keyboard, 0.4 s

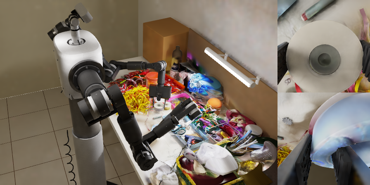R 134 1201 1405, -41 86 31, -60 0 -80, 20. L 136 1286 1721, -6 95 -30, -98 0 21, 68. Camera 1342, 0 56 83, 100 0 0

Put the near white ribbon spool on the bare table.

R> x14 L> a42 s85 x13
